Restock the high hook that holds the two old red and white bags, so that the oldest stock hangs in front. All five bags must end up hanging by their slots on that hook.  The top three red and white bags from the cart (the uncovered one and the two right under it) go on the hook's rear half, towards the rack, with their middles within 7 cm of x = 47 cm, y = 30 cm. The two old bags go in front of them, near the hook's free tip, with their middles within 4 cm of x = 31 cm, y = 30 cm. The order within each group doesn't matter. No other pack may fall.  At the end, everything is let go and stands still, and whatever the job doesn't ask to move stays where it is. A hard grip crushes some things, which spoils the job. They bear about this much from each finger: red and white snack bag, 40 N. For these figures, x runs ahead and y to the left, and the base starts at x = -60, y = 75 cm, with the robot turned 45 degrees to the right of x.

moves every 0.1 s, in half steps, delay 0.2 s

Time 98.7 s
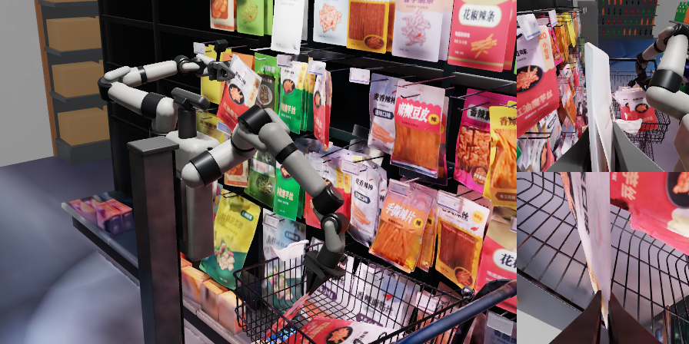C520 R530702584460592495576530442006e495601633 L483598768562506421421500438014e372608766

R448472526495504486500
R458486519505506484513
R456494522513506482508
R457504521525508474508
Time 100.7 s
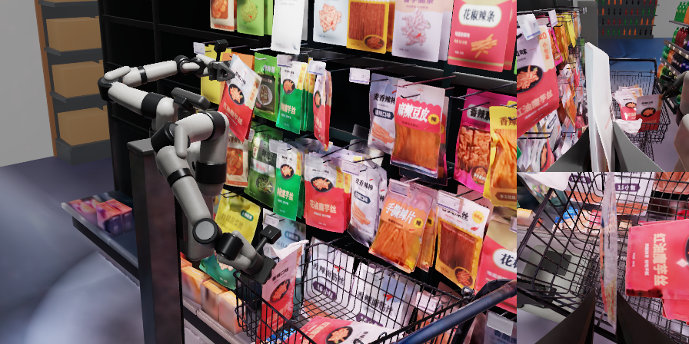C520 R507699596537569562578513439015e443613621 L483598768562506421421500438014e372608766

R492500504
R493500502
R496500502
hold
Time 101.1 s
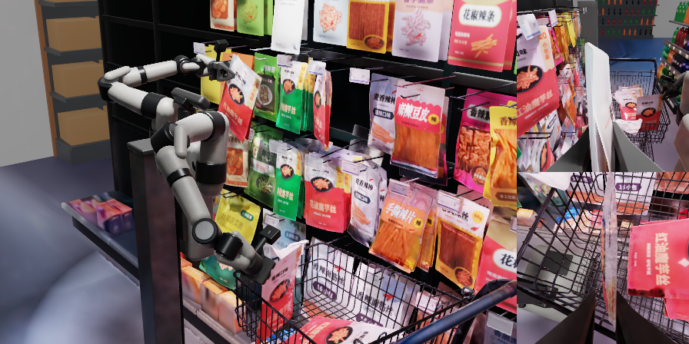C520 R506699597536569563578514439015e443613622 L483598768562506421421500438014e372608766

hold
R499498502500500500493
R499498502500500500493
R500498500500500500491
R501498498500500500494
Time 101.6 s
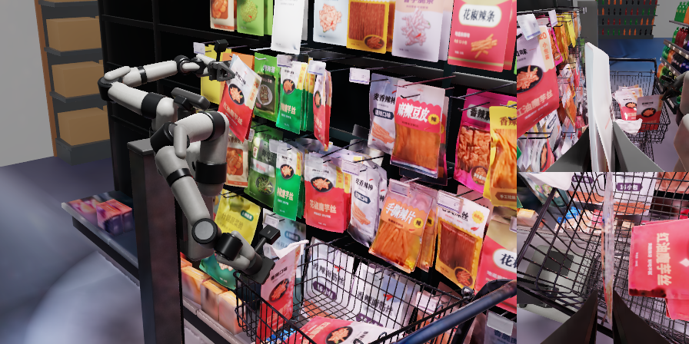C520 R506699597536569563578515439006e443613622 L483598768562506421421500438014e372608766

hold
hold
hold
R500486500
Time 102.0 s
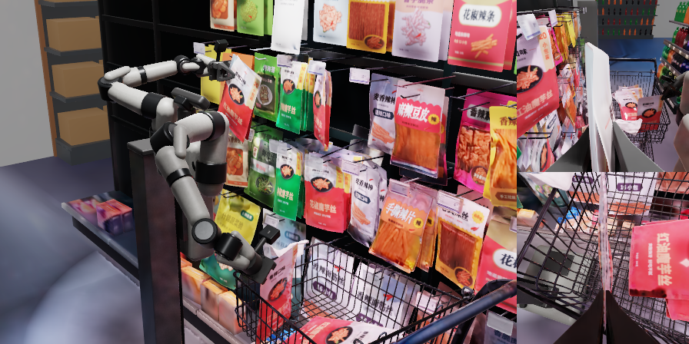C520 R506699597536569563578515439001e443612622 L483598768562506421421500438014e372608766

R500474500
R504442501498498496499
R508414496496500495499
R521388496493498490499
R527376500490494487499
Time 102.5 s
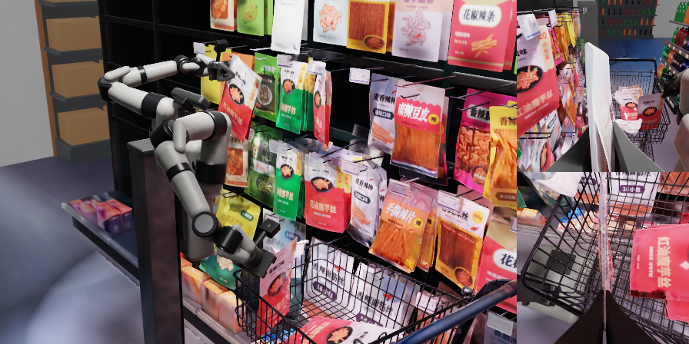C520 R506690597535569563580513441001e442608625 L483598768562506421421500438014e372608766

R548380516492488487499
R561390528496484492499
R573400542498480496499
R581400548500478497499
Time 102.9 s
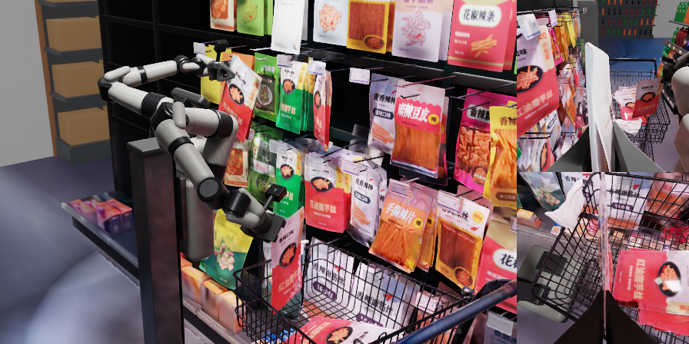C520 R515667600535570562585504447001e443600631 L483598768562506421421500438014e372608766

R579410554500482497499
R577418560500484500499
R577430577502484501499
R575436583502488501499
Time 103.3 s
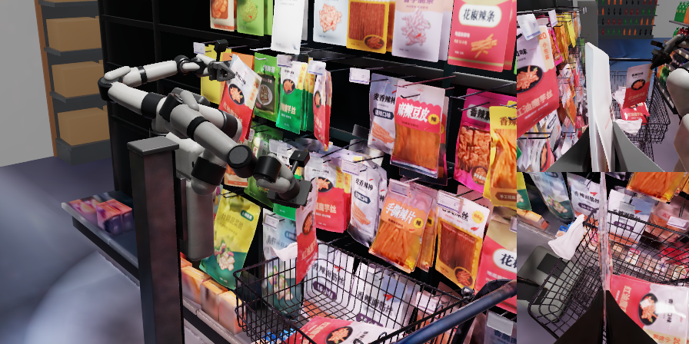C520 R531649610528570565591503458001e449594634 L483598768562506421421500438014e372608766

R574450598502494501499
R574456602500498500499e508490499
R570458604501498498499e506498489
R567452605
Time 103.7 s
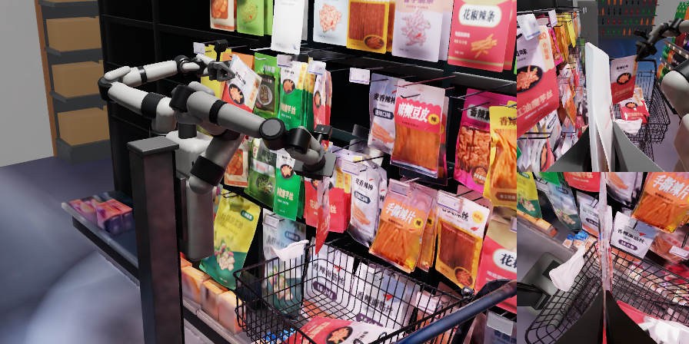C520 R546639629521571567593506464001e455590636 L483598768562506421421500438014e372608766

R558448610501494498499
R546450612502490501499e530496487
R530448607499486502499e527502480
R520440610500482500499
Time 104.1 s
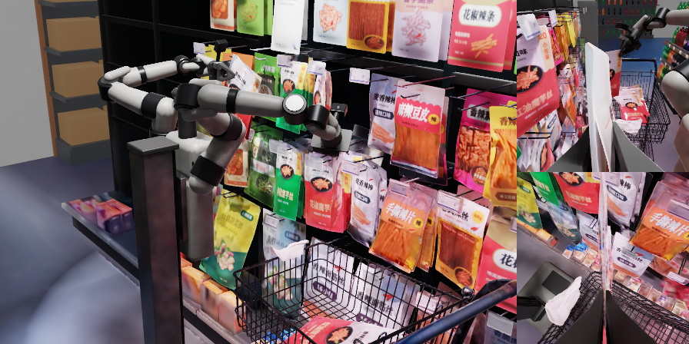C520 R557629650518571568594507468001e458588635 L483598768562506422421500438014e372608766

R502430611500478497499
R490432610500476500499
R476434609498472503499e533496492
R473432610499470502499e543498492
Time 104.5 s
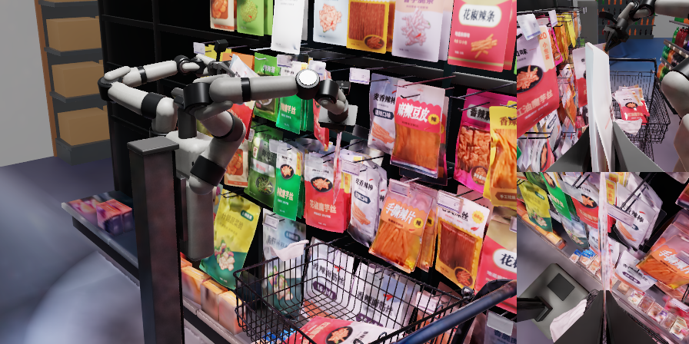C520 R558616672509572569598506481001e464588634 L483598768562506422421500438014e372608766

R476442589500474503499
R479450574500478503499
R492466544502488501499
R496476529502492501499
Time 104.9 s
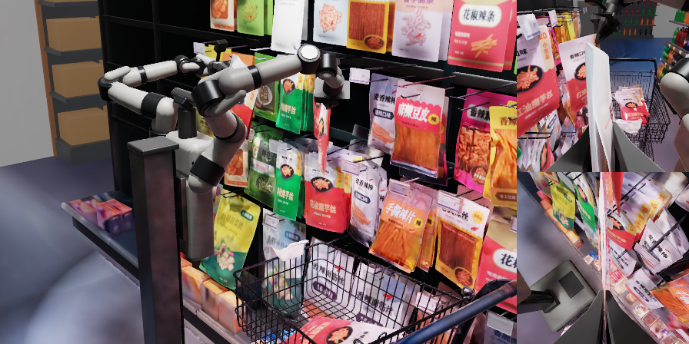C520 R553605691495574567600507500002e470587634 L483598768562506422421500438014e372608766

R500486513
R502488507e510504493
R502490501e507504490
R500488503
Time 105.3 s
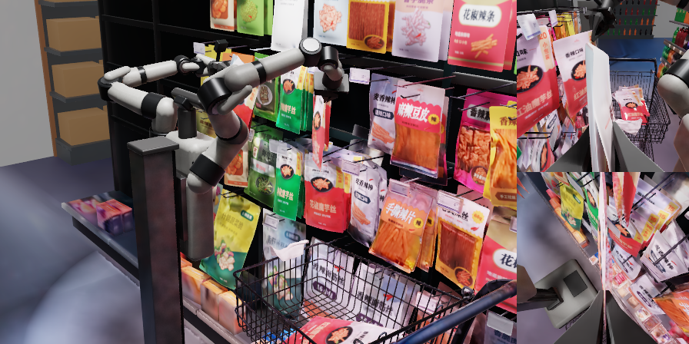C520 R552604694491574567600509503002e473586635 L483598768562506422421500438014e372608766

R499486502
R500488500
R500490500
R502494501
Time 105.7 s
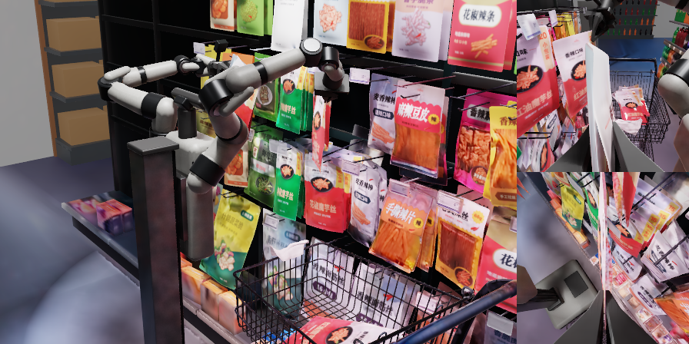C520 R552603694492574567600509503002e474587634 L483598768562506422421500438014e372608766

R500496503
hold
hold
hold
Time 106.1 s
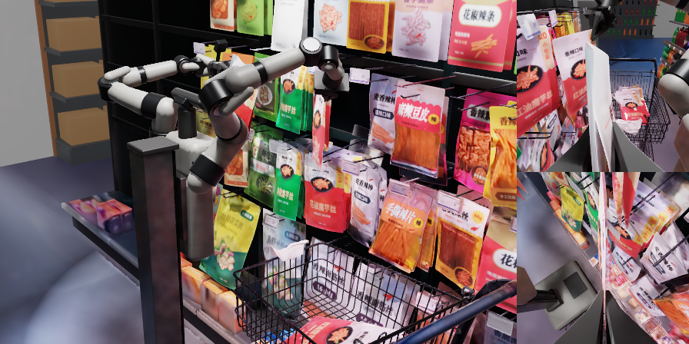C520 R552603694492573567600508503002e474587635 L483598768562506422421500438014e372608766

hold
R504496515499506502499
R506494532495512504499
R512494551494518505499
R519498559492522507499
R522500544494514505499e536490525
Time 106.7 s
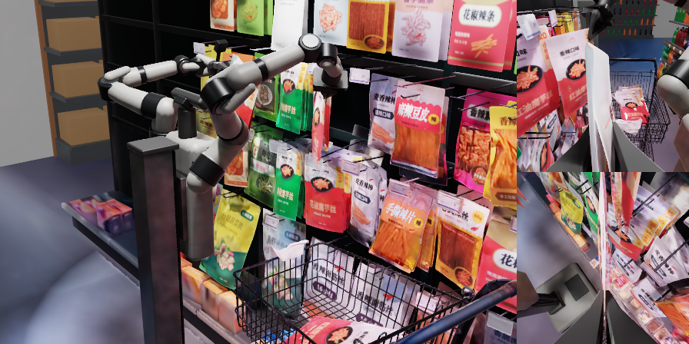C520 R553601701494574567599510497002e476586637 L483598768562506422421500438014e372608766

R526502525496506502499e538498513
R525486496498500499499
R521470478498494496499
R514458471501490496499
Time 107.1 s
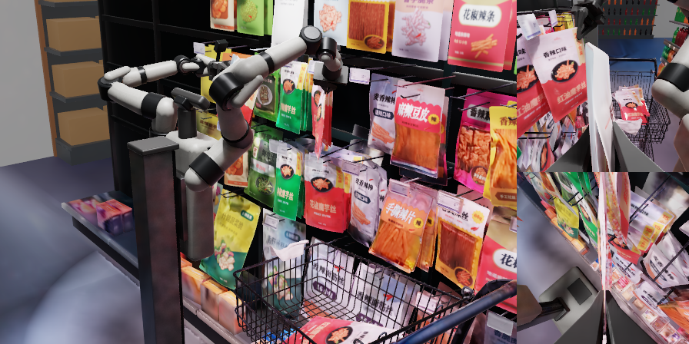C520 R556600708496575566599512492001e481584641 L483598768562506422421500438014e372608766

R511456476501488496499
R488476503502480494499
R470496530502474491499
R465502557502478494499
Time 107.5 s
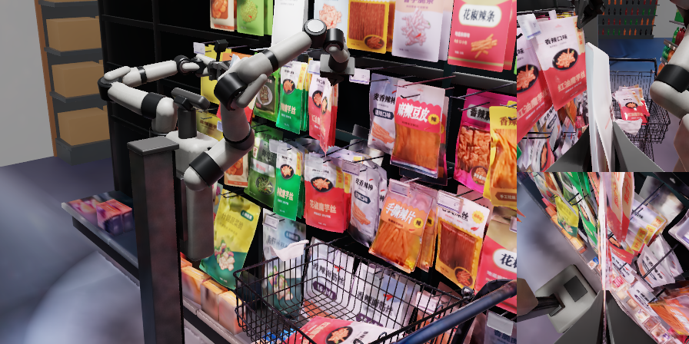C520 R558592703494575566600508500001e484585642 L483598768562506422421500438014e372608766

R472500571501488496499e521502506
R485502576e524496518
R493508577
R500510567
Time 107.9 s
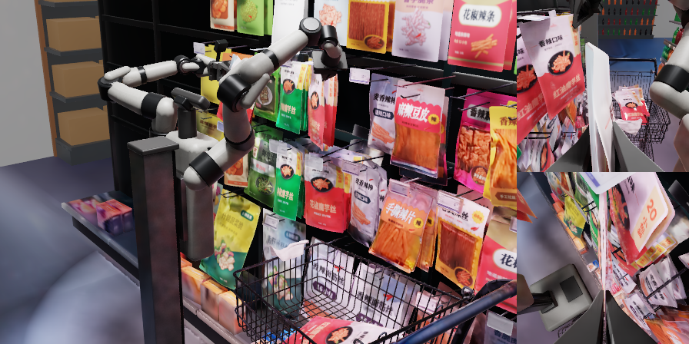C520 R551590717489574566599503512001e487585643 L483598768562506422421500438014e372608766

R509508554497506500499
R512506534499506502499
R509502522
R510502507
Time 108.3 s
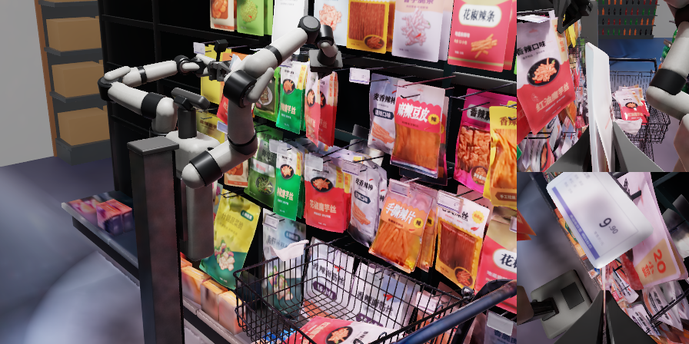C520 R550592729488574566599506512002e490584648 L483598768562506422421500438014e372608766

R507502500
hold
hold
hold
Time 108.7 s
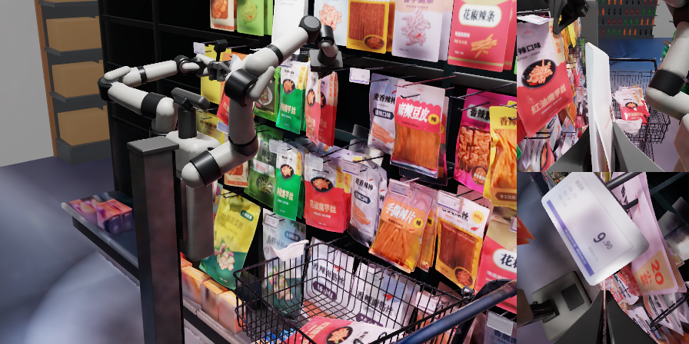C520 R551592730488574566599506512002e490583650 L483598768562506422421500438014e372608766

hold
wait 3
R505500504
R507502508503502500499
R510504513506502499499
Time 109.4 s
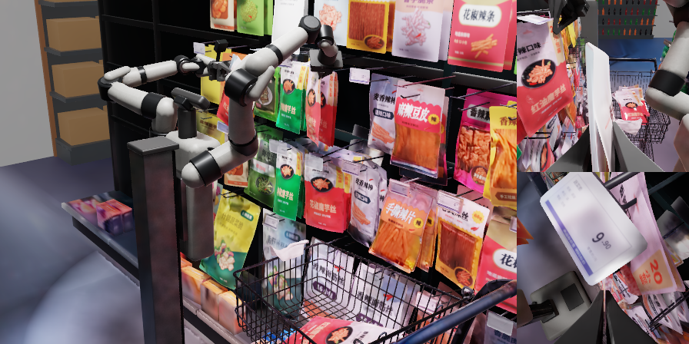C520 R552592730489574566599506511002e490583650 L483598768562506422421500438014e372608766

R511508516506500502499
R510514517504500501499
R511514516504502498499
R512514514506504492499
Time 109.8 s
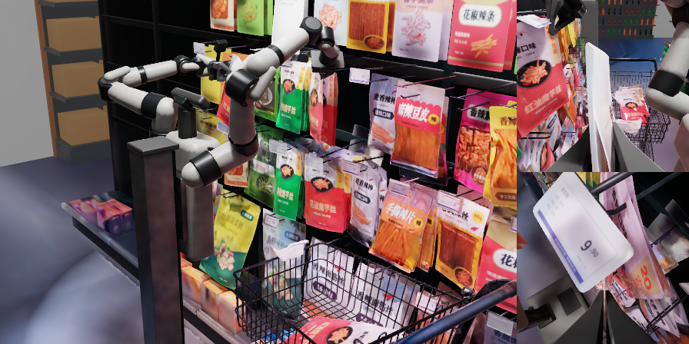C520 R554594732491572568600505508002e491584650 L483598768562506422421500438014e372608766

R511514516508504489499
R508508513507504488499
R504502511503504490499
R505500506502502494499
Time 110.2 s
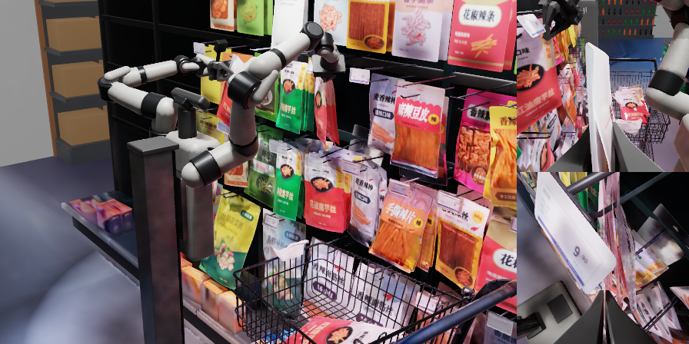C520 R556596735499570571600498504001e492585648 L483598768562506422421500438014e372608766

R505500504e509504494
R503502502
R503502502
hold
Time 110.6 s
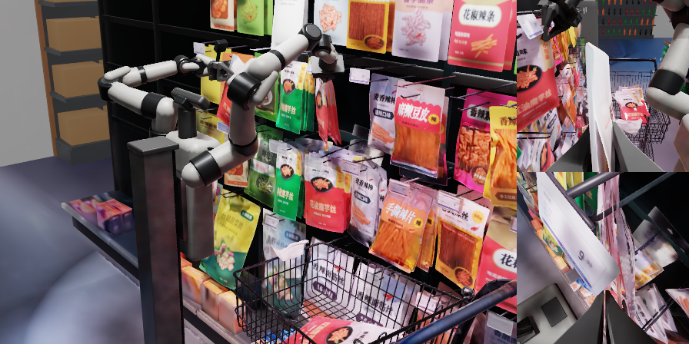C520 R556596736500570572600496503001e492585647 L483598768562506422421500438014e372608766

hold
hold
hold
hold
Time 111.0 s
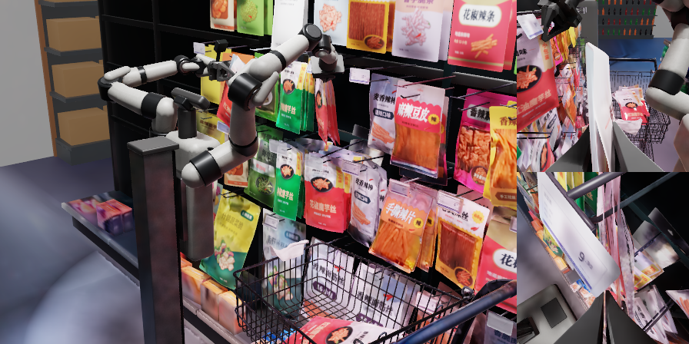C520 R556596736501569572600496503001e492586646 L483598768562506422421500438014e372608766

hold
R500498500500500500514
R500498500500500500511
R500498500500500500509
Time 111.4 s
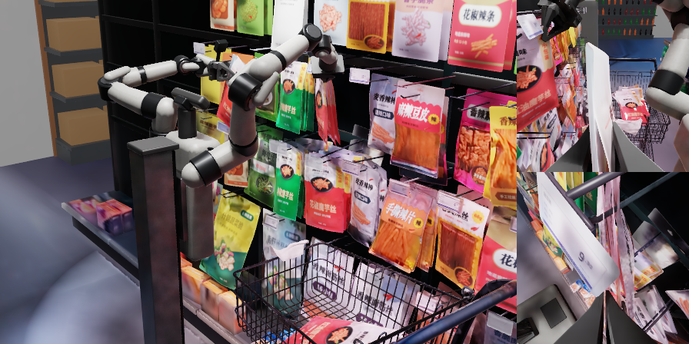C520 R556596736501569572600495503003e493586646 L483598768562506422421500438014e372608766

R497498500
R496498499
hold
R501490496
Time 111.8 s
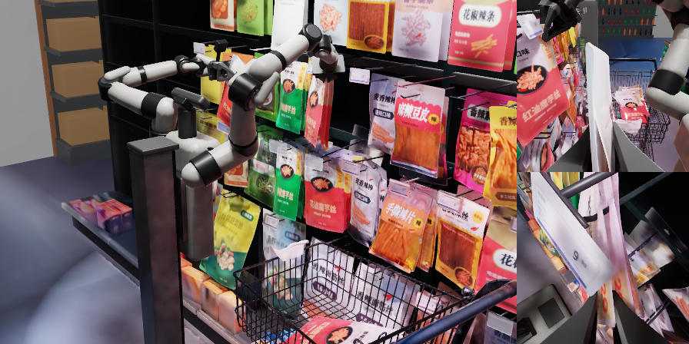C520 R557596736502570572600494502011e493586646 L483598768562506422421500438014e372608766

R503480490
R501456476
R499442462
R473450440
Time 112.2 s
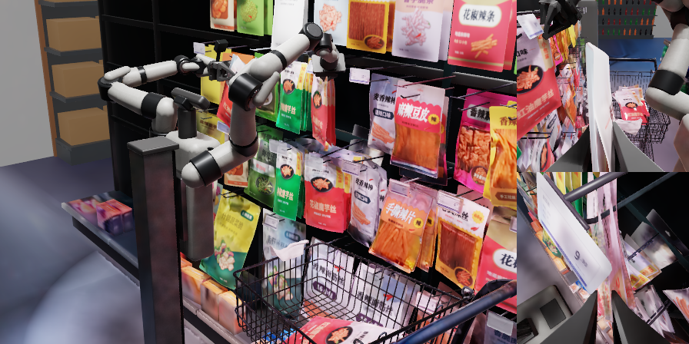C520 R557593734500569573600495504011e491586646 L483598768562506422421500438014e372608766

R446468422
R450492410499506514500
R471512406499514524500e478522446
R499532402499522534495e491520458
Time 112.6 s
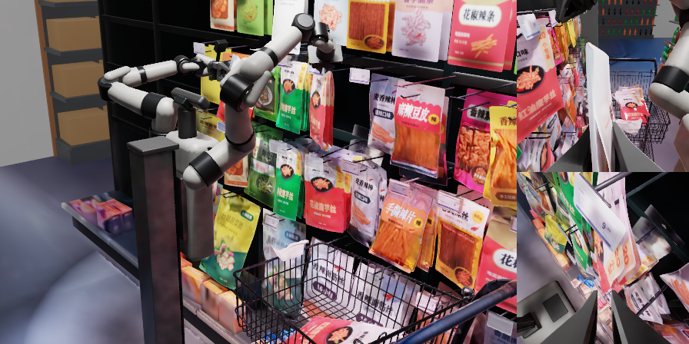C520 R550585719501569572600497501011e486586640 L483598768562506422421500438014e372608766

R511544406501524543495
R509536427507518528493
R507524448513512512500
R493506482522500487500
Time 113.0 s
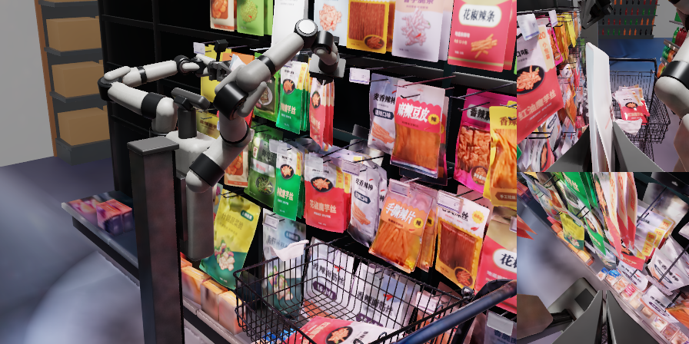C520 R553595701495568573596522486000e482590632 L483598768562506422421500438014e372608766

R488498506527490470500
R479492522532486464500
R480488523534486461500
R481490526536488462500
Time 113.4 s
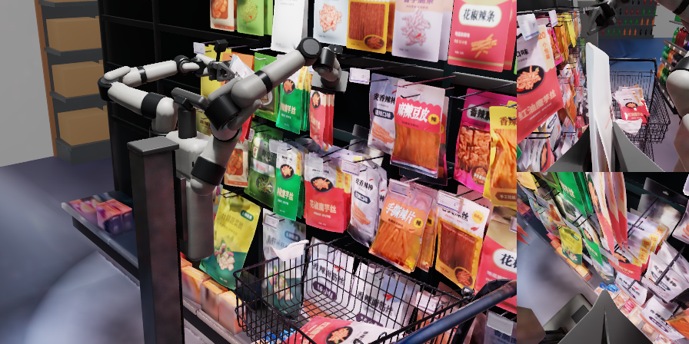C520 R552597699501554584599511492000e476596625 L483598768562506422421500438014e372608766

R480492527535490463500
R478504553538494479500
R477512578542496491500
R474526608545496506500
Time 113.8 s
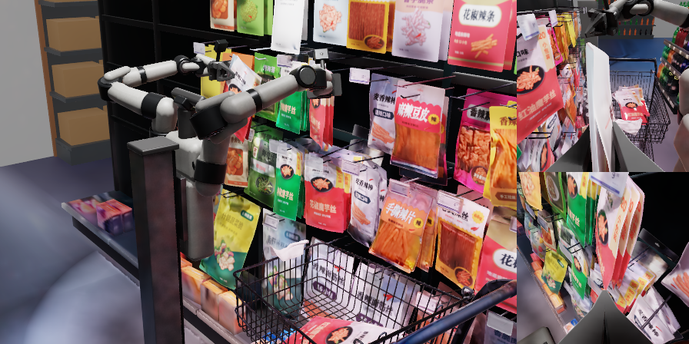C520 R549597706505530595599488499000e470601620 L483598768562506422421500438014e372608766

R475532624545496516500
R472538631546494519500e590524502
R475540628546496519500e618530513
R482530618541494518500
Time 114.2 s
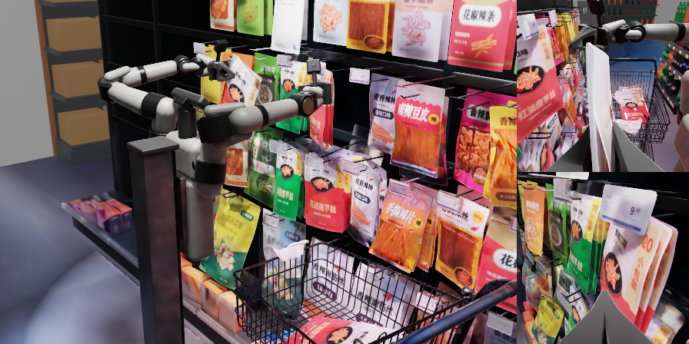C520 R545602728503496600600495497000e478605620 L483598768562506422421500438014e372608766

R486518606537494517500
R514516578528496523500
R532514561521496528500
R547502547521500526500
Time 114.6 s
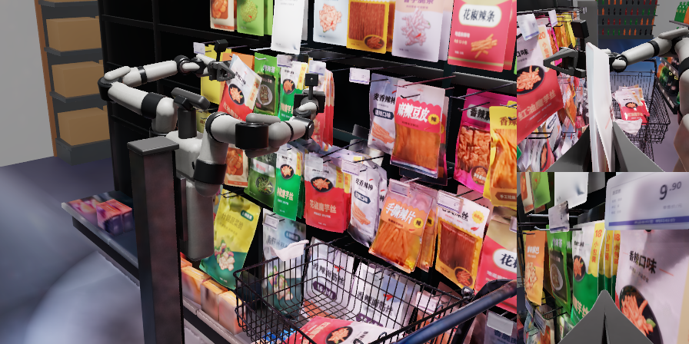C520 R543607750501471596600508501000e501612626 L483598768562506421421500438014e372608766

R545498546522500521500
R547502545522508507500
R552502541523518492500e566540562
R555506541521522486500e561542568
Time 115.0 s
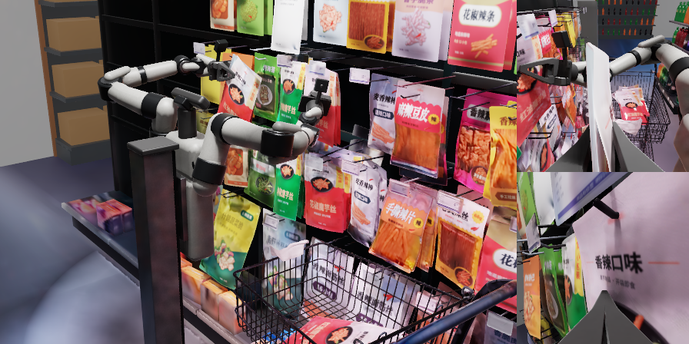C520 R552606758507456590598519502000e516620635 L483598768562506421421500438014e372608766

R557510540518522486500
R559508539512516491500
R559508539506508499500
R560504537
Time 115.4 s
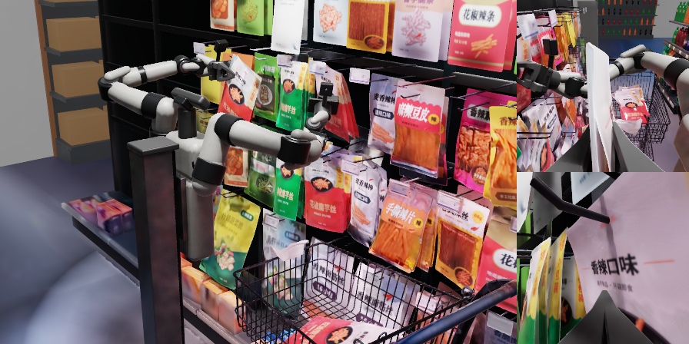C520 R562606766511443582599507491000e527628647 L483598768562506421421500438014e372608766

R559508539
R557510540
R557512540
R557512537
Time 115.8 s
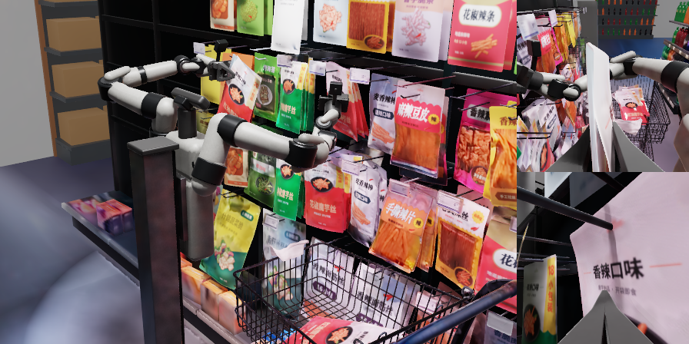C520 R572605773512442580599506489000e532633656 L483598768562506421421500438014e372608766

R557512537
R544510528
R531510518
R517512510
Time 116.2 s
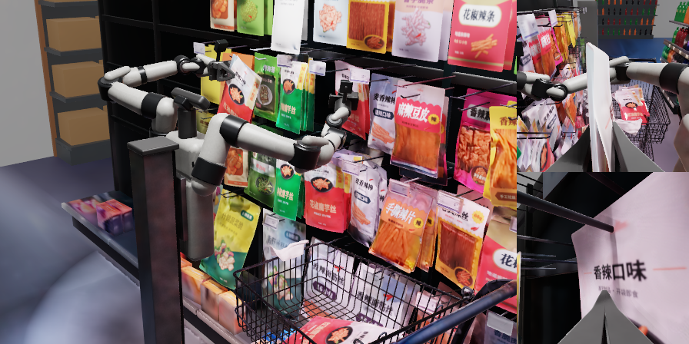C520 R581605779512442580599507490000e535636664 L483598768562506421421500438014e372608766

R513512502
R512510501
R511510498
R511510498
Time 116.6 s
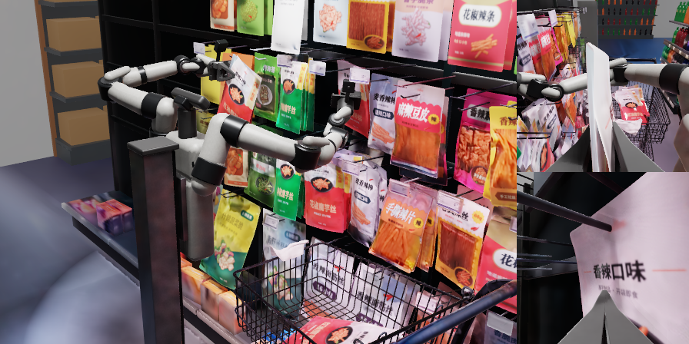C520 R582605780512442580599507490000e535638666 L483598768562506421421500438014e372608766

R510510500e501510498
R509510502e503510500
R507510500
R504506501
R504506501
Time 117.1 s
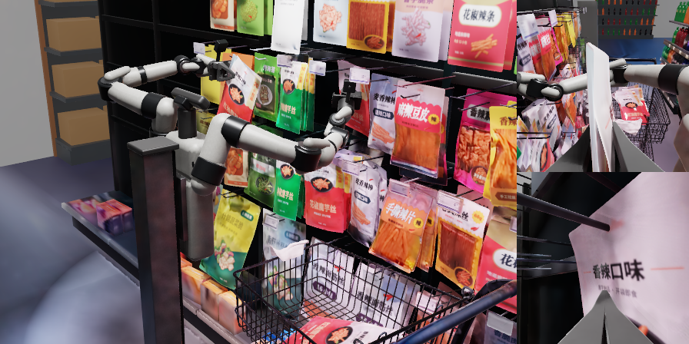C520 R582605781512442581599507490000e536639666 L483598768562506421421500438014e372608766

R506506499
R504504501
R503504500
R503504500
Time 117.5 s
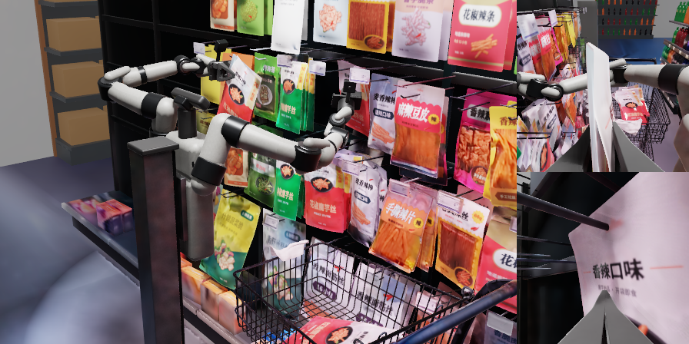C520 R583606781512442581599507490000e536639666 L483598768562506421421500438014e372608766

R503504500
hold
hold
hold
